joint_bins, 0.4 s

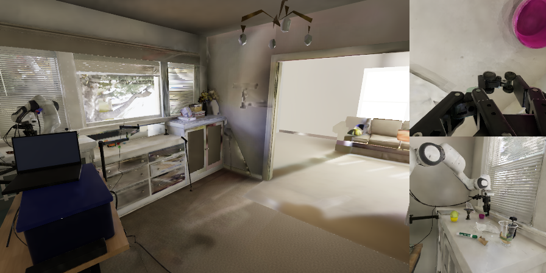R joints 10 24 13 -94 -15 123 70, 657 226 58, 14 -8 -99, 64 77 3, 39. Camera -2048 -81 601, 79 -56 -25, -58 -82 0

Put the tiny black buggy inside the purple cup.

138 133 129 137 126 122 139 1
